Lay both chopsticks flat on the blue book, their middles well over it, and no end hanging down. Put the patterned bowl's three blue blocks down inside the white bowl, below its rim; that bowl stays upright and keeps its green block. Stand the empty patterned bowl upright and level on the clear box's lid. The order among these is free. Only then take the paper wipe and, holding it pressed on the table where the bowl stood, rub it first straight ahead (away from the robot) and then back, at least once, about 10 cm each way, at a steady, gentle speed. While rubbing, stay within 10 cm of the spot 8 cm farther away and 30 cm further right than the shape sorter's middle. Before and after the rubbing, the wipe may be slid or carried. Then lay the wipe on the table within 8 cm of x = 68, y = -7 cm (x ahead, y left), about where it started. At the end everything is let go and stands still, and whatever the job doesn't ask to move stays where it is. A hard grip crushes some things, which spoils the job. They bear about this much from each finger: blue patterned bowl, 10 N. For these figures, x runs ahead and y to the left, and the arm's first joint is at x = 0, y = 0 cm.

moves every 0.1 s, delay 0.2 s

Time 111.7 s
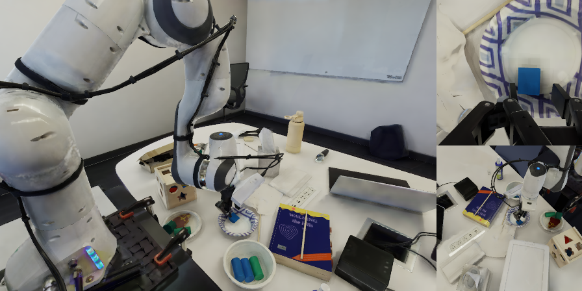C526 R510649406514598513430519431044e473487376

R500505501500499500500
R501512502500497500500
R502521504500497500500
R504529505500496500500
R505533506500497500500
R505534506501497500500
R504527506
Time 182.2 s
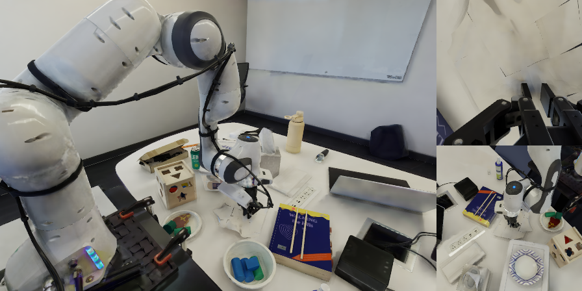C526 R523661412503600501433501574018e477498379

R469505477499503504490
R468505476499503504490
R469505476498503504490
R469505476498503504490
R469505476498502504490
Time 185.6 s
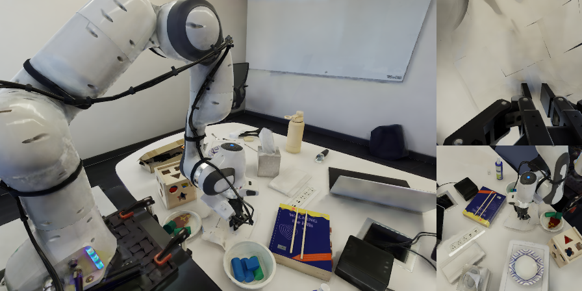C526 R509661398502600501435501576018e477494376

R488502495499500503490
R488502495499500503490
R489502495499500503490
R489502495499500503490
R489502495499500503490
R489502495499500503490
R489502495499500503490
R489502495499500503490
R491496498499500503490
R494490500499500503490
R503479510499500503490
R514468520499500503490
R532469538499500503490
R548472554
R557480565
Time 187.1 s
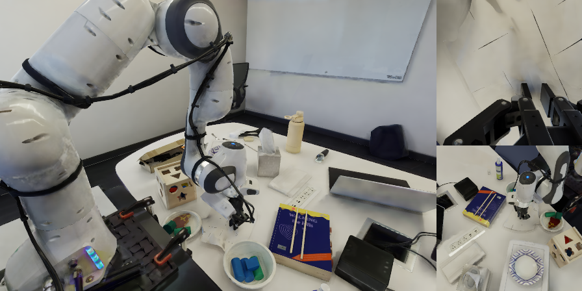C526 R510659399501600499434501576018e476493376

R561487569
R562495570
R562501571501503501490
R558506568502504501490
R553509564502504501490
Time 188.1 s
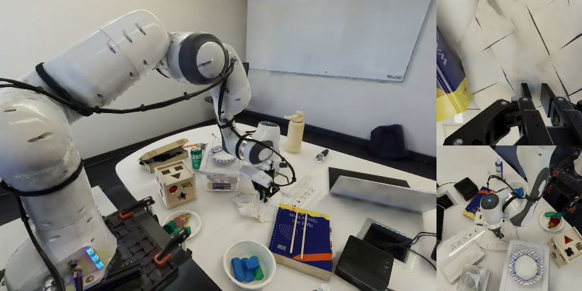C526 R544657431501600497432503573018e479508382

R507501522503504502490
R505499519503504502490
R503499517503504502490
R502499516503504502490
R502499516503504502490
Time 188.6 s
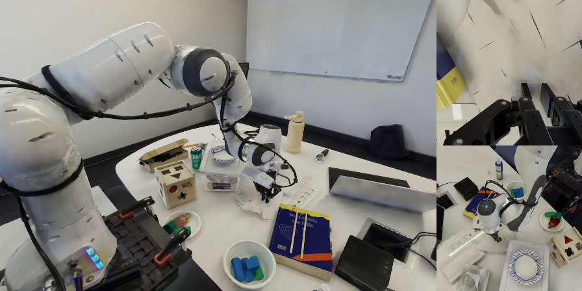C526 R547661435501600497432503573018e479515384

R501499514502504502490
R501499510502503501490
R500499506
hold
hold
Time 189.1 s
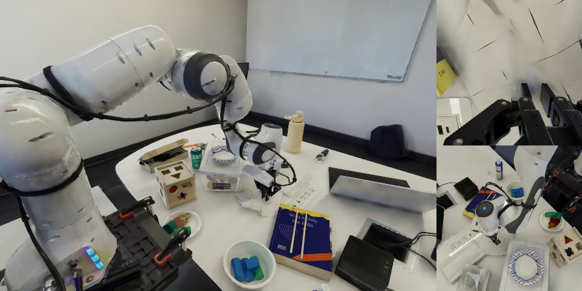C526 R547660438500600499434500576018e479516384

R500499498
R499499498
R499499498
R499499498
R499499498
R500499498
R500499498
R500499498
R499499498499500500533
R499499498499500500533
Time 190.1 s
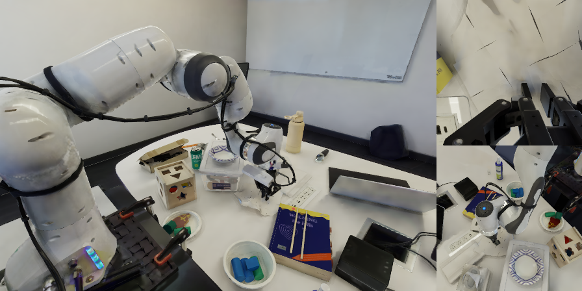C526 R547661439500600500435500576018e480517384

R500499498499500500533
R499499498499500500524
R500499498499500500515
R500498498500500500506
R501498499
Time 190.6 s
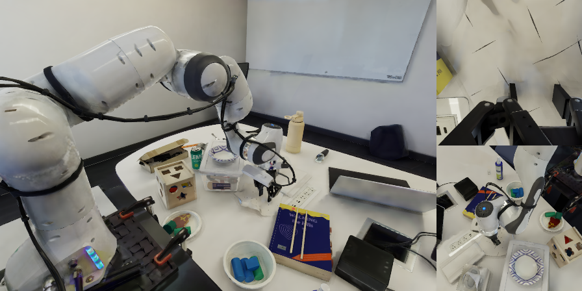C526 R547661439499600500435500576048e480517384

R501497499
R501497499
R501497500
R501497500
R501497500
R501497500
R501489500
R500482500
R498464495
R495448489
R490433470
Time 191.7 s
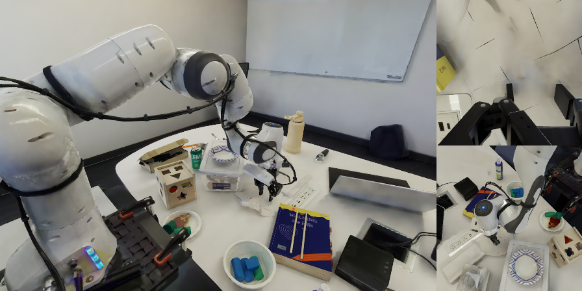C526 R548658439500600500435500576051e479514383

R484423453
R479422442
R476425439499498502500
R476441450499498502500
R477456463499498502500
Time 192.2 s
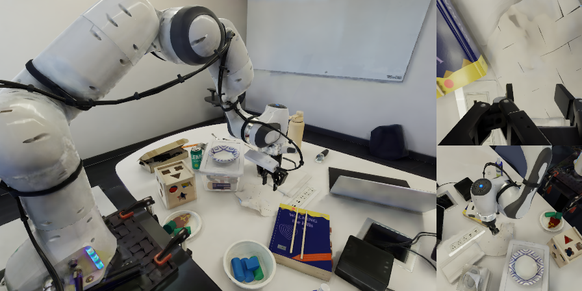C526 R548636429501600500436500577051e476495377

R480475479
R485488491
R490496497
R495499500
R497500502
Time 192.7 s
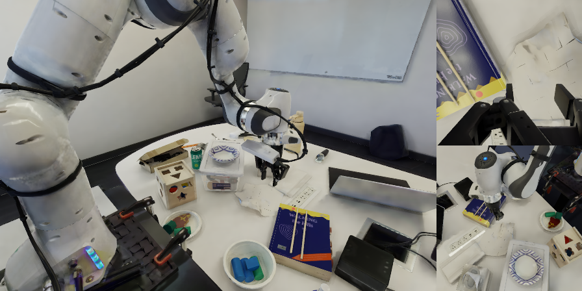C526 R543623417499600499437500577051e471479369

R499499503
R499499503
R499498503
R500499503
R500499502
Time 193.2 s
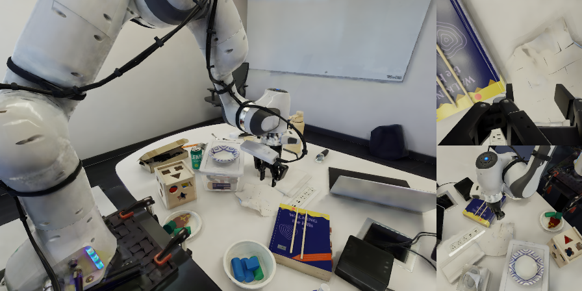C526 R542623417499600499435500576051e470479369

hold
hold
hold
hold
hold
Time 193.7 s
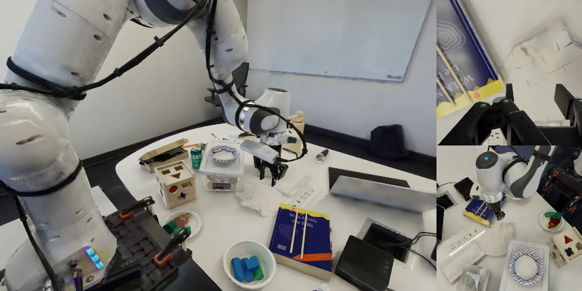C526 R542623417499600499435500576051e470479369

hold
hold
hold
hold
hold
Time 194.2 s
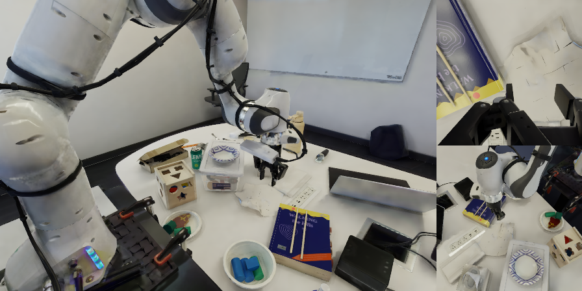C526 R542623418499600500435500576051e470479369

hold
hold
hold
hold
hold
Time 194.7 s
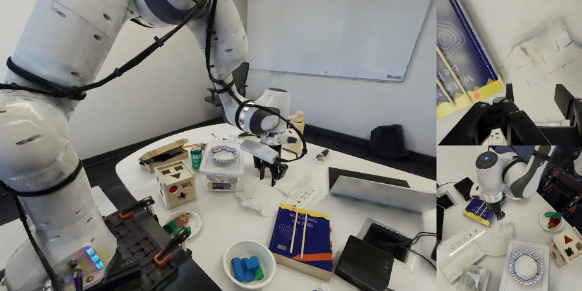C526 R542623417499600499435500576051e470479369

done
